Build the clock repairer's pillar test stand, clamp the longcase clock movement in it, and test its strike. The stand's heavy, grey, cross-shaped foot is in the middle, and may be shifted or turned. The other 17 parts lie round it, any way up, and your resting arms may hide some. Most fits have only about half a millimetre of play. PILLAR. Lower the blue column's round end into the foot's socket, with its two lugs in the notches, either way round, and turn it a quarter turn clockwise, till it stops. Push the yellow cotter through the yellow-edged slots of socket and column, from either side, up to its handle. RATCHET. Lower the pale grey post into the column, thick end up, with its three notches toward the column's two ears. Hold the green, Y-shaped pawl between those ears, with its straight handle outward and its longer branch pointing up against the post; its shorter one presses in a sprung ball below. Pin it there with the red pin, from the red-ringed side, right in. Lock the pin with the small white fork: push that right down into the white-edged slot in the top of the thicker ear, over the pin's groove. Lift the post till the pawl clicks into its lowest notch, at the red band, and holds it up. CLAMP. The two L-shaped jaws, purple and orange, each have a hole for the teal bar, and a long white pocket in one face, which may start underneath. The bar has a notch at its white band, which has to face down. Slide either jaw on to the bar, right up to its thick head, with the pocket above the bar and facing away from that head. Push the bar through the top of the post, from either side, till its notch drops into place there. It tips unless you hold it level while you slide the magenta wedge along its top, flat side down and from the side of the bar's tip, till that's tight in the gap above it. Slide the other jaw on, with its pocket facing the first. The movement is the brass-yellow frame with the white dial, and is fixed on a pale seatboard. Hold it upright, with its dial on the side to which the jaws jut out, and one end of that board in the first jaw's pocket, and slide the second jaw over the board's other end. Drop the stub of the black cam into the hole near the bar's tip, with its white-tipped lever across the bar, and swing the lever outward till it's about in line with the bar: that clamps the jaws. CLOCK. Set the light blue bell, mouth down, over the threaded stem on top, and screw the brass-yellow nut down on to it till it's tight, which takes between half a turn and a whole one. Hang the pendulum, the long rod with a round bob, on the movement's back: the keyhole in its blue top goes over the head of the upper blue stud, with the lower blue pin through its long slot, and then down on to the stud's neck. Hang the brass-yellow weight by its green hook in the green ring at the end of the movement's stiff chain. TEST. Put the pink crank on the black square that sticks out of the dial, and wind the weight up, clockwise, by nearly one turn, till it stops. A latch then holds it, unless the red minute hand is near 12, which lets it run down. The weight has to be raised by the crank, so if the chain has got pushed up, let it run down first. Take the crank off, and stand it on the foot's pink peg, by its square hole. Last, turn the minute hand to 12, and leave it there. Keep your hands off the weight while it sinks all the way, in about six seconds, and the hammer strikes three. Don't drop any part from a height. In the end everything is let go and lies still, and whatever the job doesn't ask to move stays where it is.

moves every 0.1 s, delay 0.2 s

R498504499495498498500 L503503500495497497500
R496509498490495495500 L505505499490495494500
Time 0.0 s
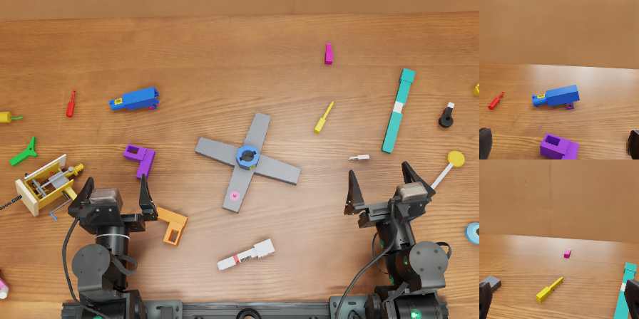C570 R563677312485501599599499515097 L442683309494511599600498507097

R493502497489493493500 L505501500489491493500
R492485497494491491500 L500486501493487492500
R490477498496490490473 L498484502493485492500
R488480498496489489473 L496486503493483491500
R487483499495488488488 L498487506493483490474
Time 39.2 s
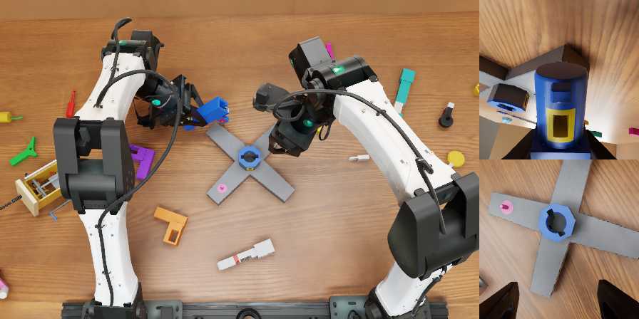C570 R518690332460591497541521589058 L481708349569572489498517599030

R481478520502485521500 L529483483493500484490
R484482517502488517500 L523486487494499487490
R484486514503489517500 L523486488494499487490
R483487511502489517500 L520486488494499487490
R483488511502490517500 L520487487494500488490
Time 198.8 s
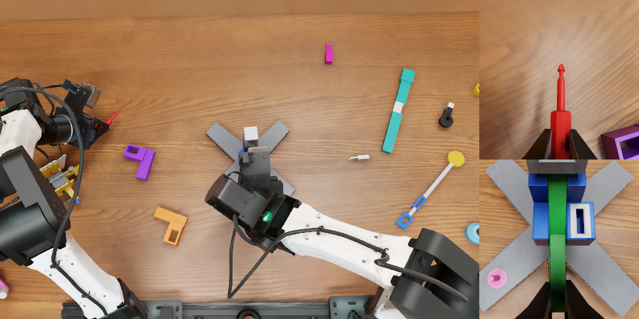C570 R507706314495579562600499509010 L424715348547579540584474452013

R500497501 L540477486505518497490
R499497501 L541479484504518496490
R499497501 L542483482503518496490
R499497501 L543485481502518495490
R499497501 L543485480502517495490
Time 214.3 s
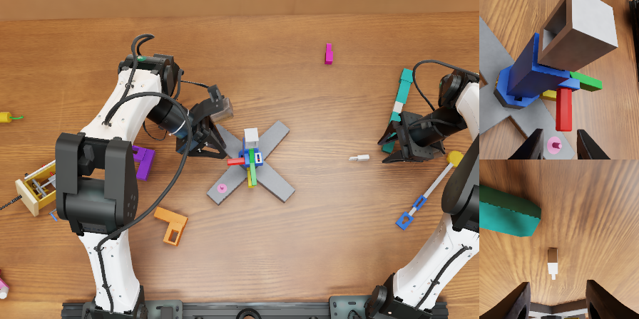C570 R581716334452588494510498400041 L492698327572563470509449414025

R496501502
R497501500
R498501499
R499501499
R500502498
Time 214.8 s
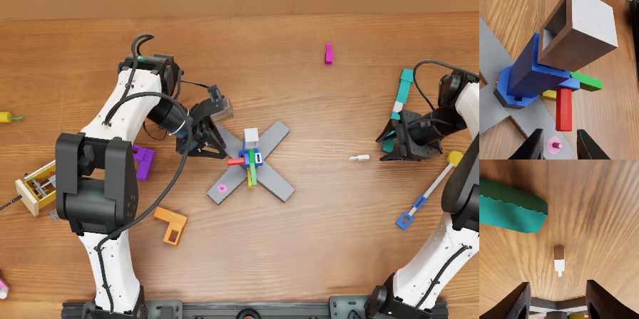C570 R580716335450586496507499400041 L492698327572563470509449414025

R500501498
hold
hold
hold
R496508500
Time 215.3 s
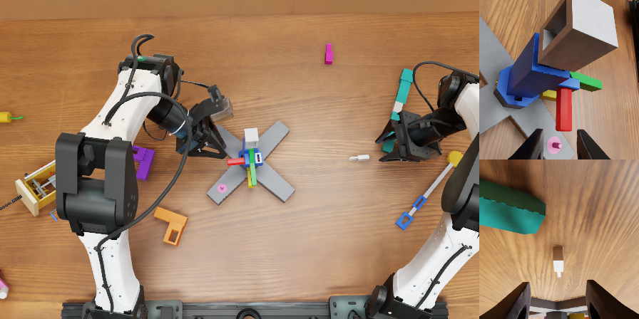C570 R579716335449586496507499400041 L492698327572563470509449414025

R491513500500499500500
R490513499
R489512498
R491511499
R491510499
R492509499
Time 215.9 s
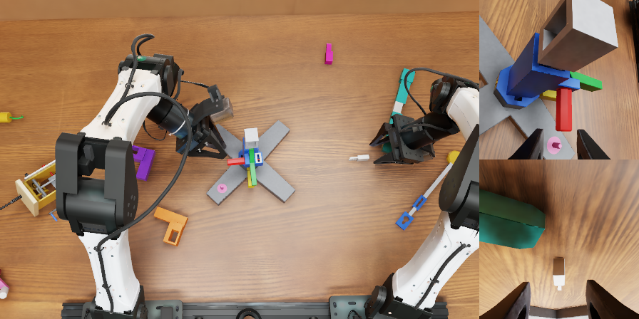C570 R577721335450586496507500400041 L492698327572563470509449414025

R493506499
R494506500
R493507500
R492508500
R493506499
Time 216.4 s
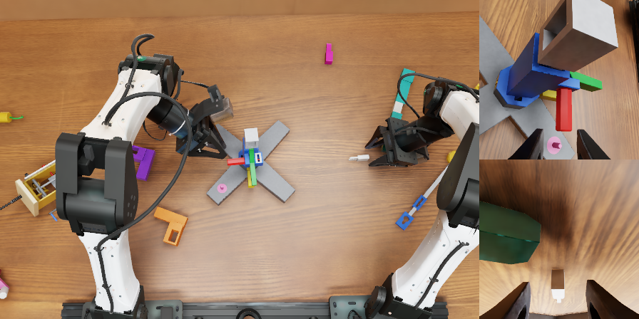C570 R576724335450586496507500400041 L492698327572563470509449414025

R495503499
R497501500
R497500501
R497500501
R497500501
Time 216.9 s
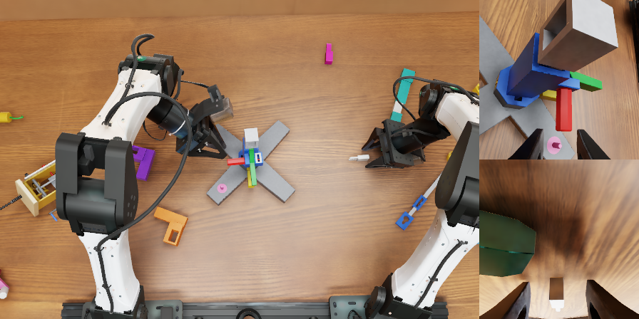C570 R574726334450586496507499400041 L492698327572563470509449414025

R498500501
hold
hold
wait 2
R500500501500499500460
R500500501500499500460
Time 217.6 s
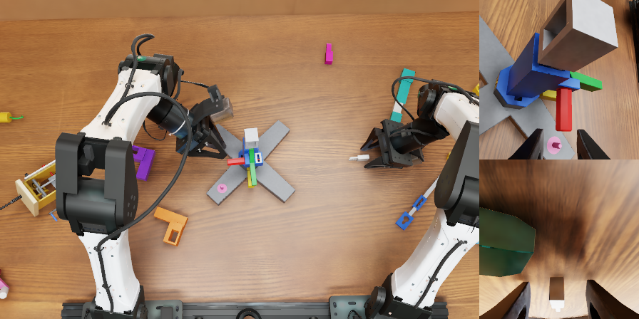C570 R574726334449586495508499400041 L492698327572563470509449414025

R500499501500499500485
R501499502501499499492
R501499503501499499492
R501499502501499499492
R502493501
R503487501500500499492
R503482501
R503478501
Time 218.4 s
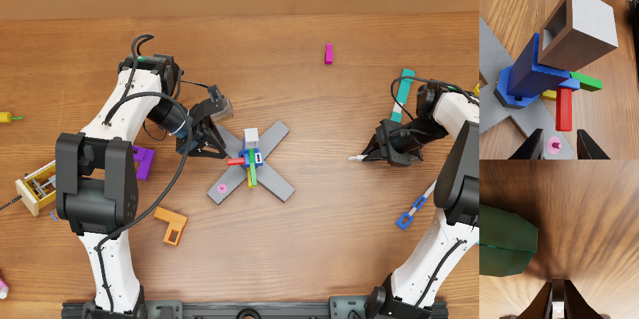C570 R573726334449586495508498400009 L492698327572563470509449414025

R503482501
R503485502503501499492
R503486503504501499492
R503486502504501499492
R503486502504501499492
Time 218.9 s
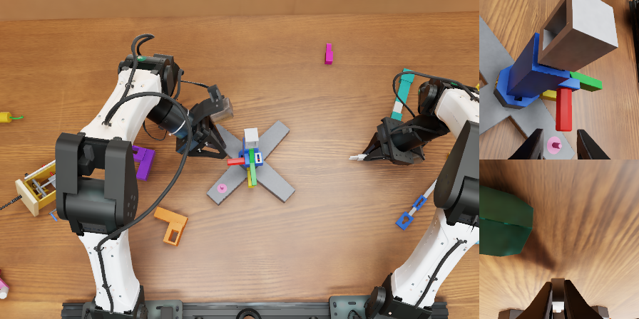C570 R573723334448585492508496400009 L492698327572563470509449414025

R503486502504500499492
R503488502503500499492
R501493500
R501498500
hold
hold
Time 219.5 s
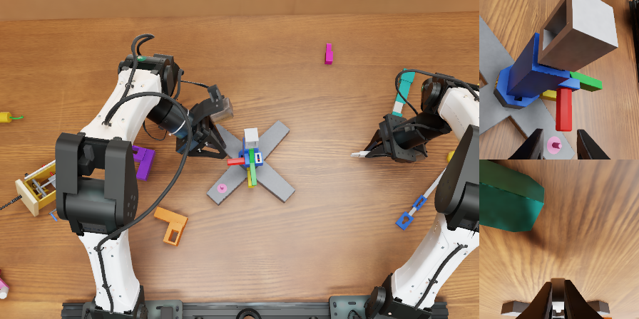C570 R573720335449586495508499400009 L492698327572563470509449414025

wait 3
R498496499503495496492 L496499495505499498500
R495492499505490492492 L492497490509497497500
R492487498508485489492 L488494482512496496500
R488488496508482487492 L488486478514496495500
R486490493508481486492 L493485484511497496500
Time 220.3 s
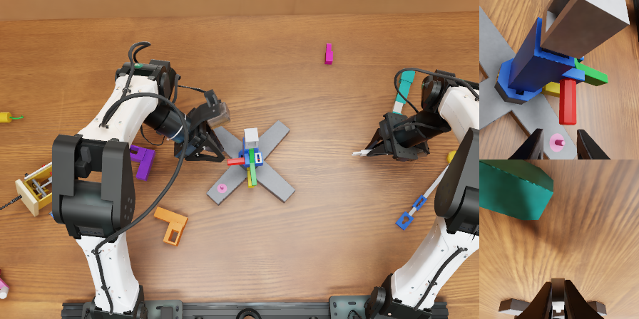C570 R573717335453588496513503401009 L490700325573563474510452413025

R487493491507482486492 L498489490506499497500
R486494490507482485492 L501494494503501498500
R486494492508482485492 L501495495503501498500
R485493492509482485492 L501495495503501498500
R484493492509482485492 L501495495503501498500
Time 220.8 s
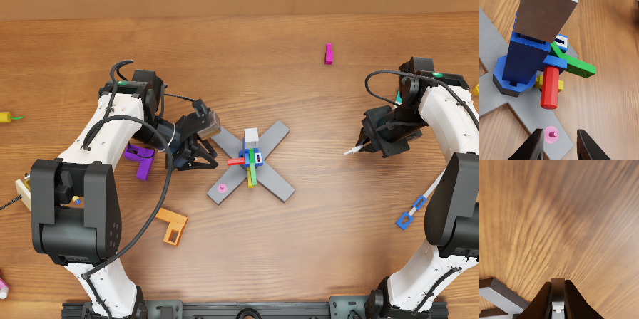C570 R565709334469595499539512409009 L488698322576563482513459410025

R484493493509483485492 L501495497503501499500
R483494493510483485492 L501495499503501499500
R483494493510484485492 L500498499
R482493493510484485492
R481493494511485485492
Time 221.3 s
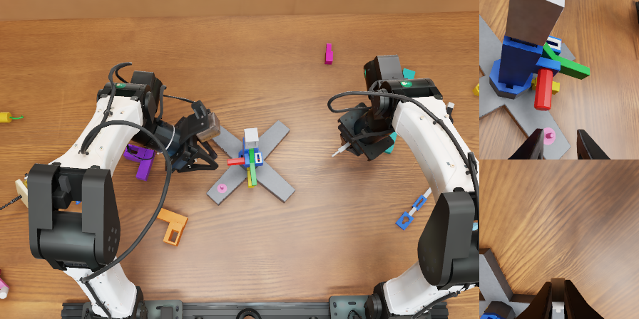C570 R556702333484598509563517424009 L488696321576562483512461409025

R481494495512485485492
R481494494512485485492
R481494495513486485492
R481494495514486486492
R480494496514487486492
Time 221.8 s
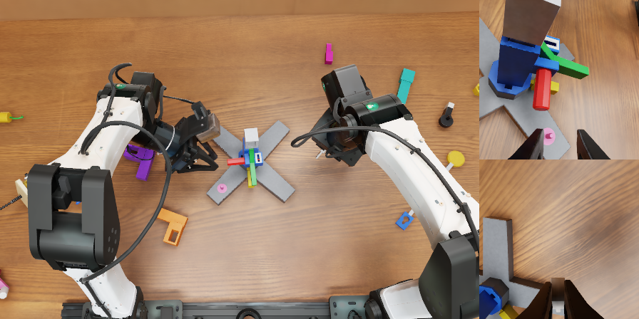C570 R544695331495597525581519445009 L488697320576562483511461408025

R480495496514487485492
R479495497515488485492
R480496497516488486492
R481496497517489486492
R481497497518489487492
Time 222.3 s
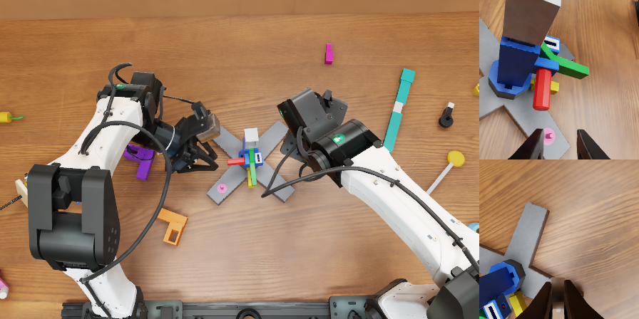C570 R531689329499589545593517468009 L488697320576562483511461408025

R481498497518489487492
R483499497518490487492
R484500498518491487492
R487502498518493488492
R490504498517493489492
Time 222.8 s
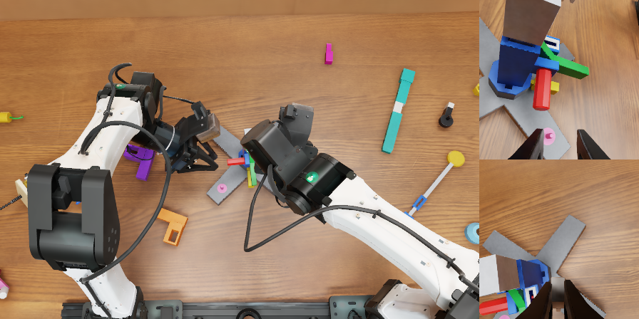C570 R518685327496575566599513490009 L488697320576562483511461408025

R493506498516494490492
R494506498515495490492
R496510497514496490492
R498512497512497491492
R502513497508498492492
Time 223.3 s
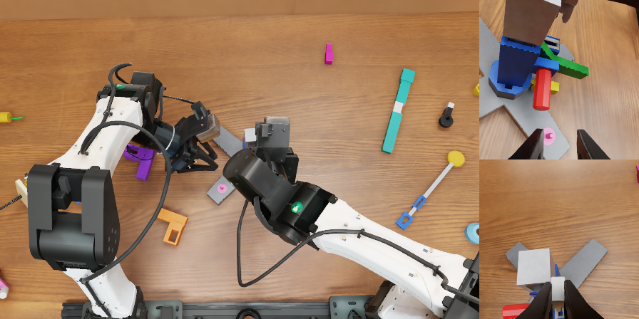C570 R510684326491558581600508505009 L488697320576562483511461408025

R505515498504500493492
R506517499502501494492
R505519499501501495492
R505521498500501495492
R504522498499501495492
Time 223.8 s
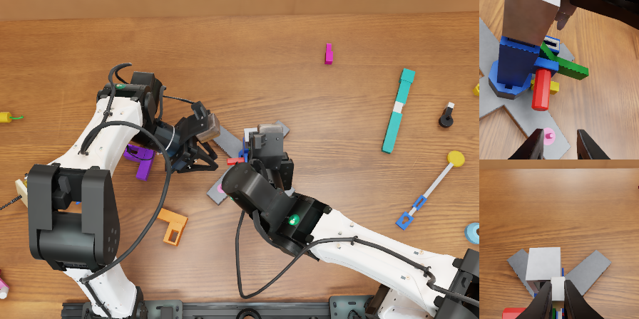C570 R508685326490551585599504509009 L488697320576562483511461408025

R504520498499501496492
R503519498499501496492
R504519498499501495492
R503518498499501495492
R503518498499502496492
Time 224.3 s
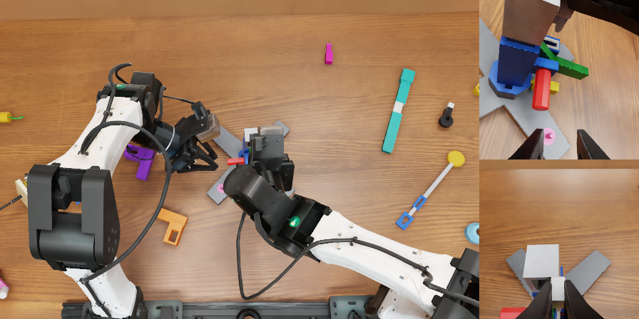C570 R509686326490550586599504509009 L488697320576562483511461408025

R503518499499502496492
R504515499499502496492
R503508500
R501502500
hold
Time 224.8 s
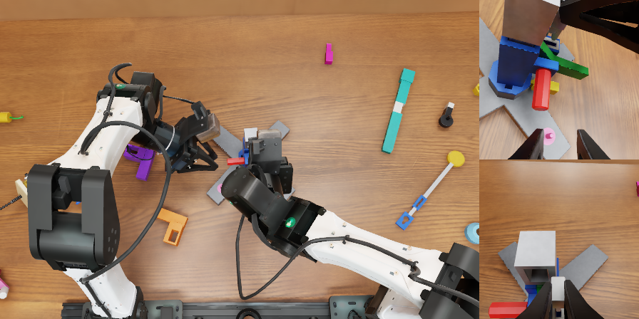C570 R509690326493551586600500509009 L488697320576562483511461408025

hold
R499502499
R499503498
R499503498
R500502499
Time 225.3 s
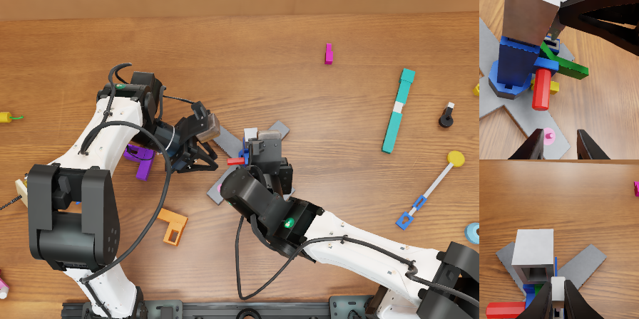C570 R509690326493551586600500508009 L488697320576562483511461408025

hold
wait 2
R500502500
R500504499
R500505499
R500506499
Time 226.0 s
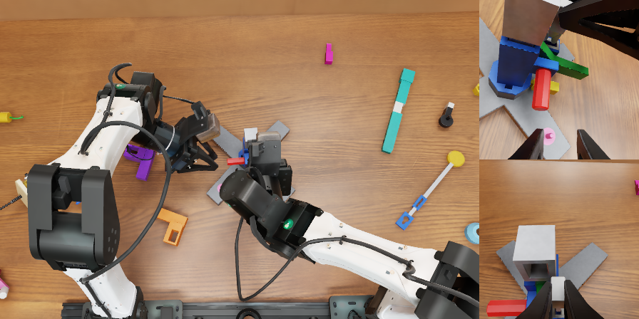C570 R509691325493551586600500508009 L488697320576562483511461408025

R501504500
R500502500
hold
hold
hold
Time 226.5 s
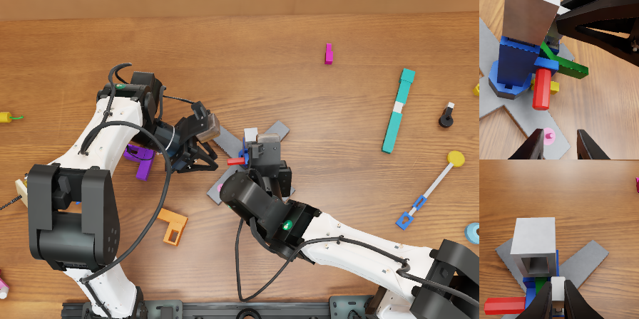C570 R509692325493551586600500508009 L488697320576562483511461408025

hold
R501503501499499501492
R502506502
R502506502
R500508500
R500509501
R500510501
R500507501
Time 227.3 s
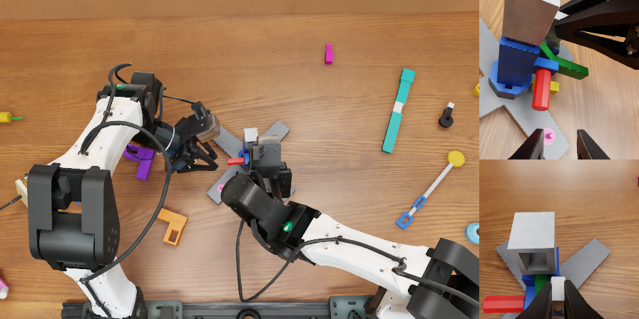C570 R509694325492550586600501508009 L488697320576562483511461408025

R501504501
R501504500
R500505500
R500504500
R500504501
R500504500
R500504500
R501504500
R501504501
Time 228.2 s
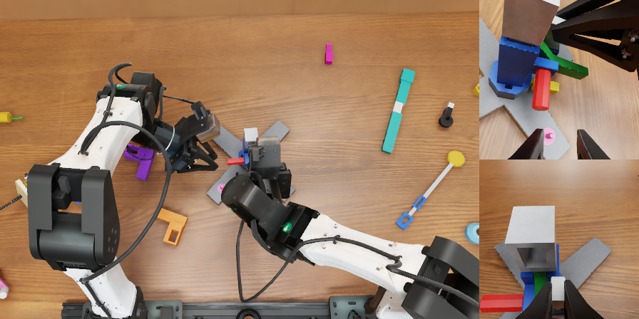C570 R509695325492550586600501508009 L488697320576562483511461408025

R501504500
R501504500
R501504500
R501503500 L489501509501497500500
R500501500500500500492 L478501518501495499500
R500501500500500500514 L469502526503494498500
R501502500499500500512 L468503530505495498500
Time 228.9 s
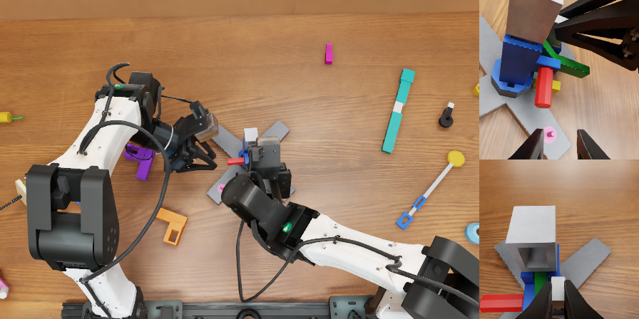C570 R509695325492550586600500509009 L487697321577562484512461409025

R500501499499500500509 L480506520503498498500
R501497501 L492505511
R502496501 L501504505
R502496501 L502503504
R501495499 L502503504
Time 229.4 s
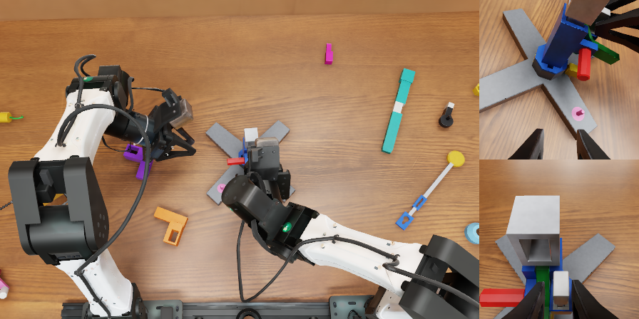C570 R509697324491552585599501510021 L476696329578562494520465408025

R501494497 L502504504
R501488488 L502503503
R501480478 L502501502
R495468482504500504538 L502499501
R490462491505501506537 L502499501
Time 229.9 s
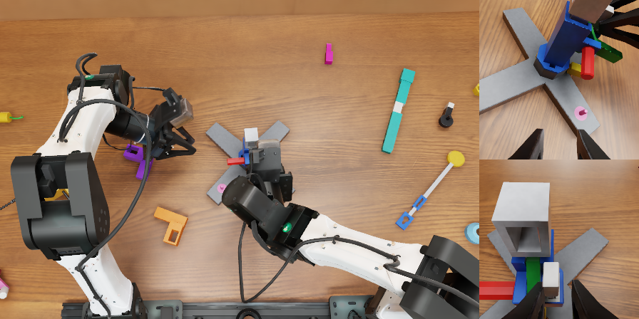C570 R511698322494554584600497509021 L476697329578562493519465408025

R489464499505501505517
R486463502505501506500
R487468501505500506500
R488472504505500506500
R490477506504500505500
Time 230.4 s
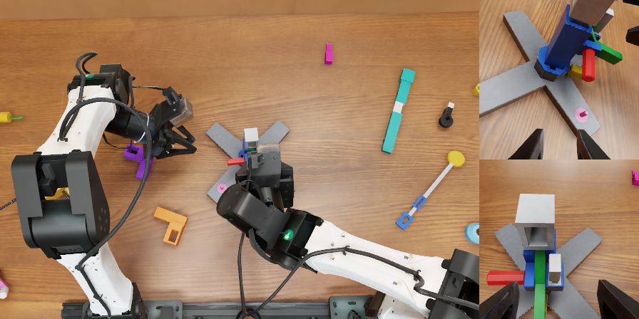C570 R510691319495554584600496509058 L476697330579561493518465408025

R490478509504500505500
R490480509503499504500
R490483510503499504500
R490485512503499503500
R490486510502499503500
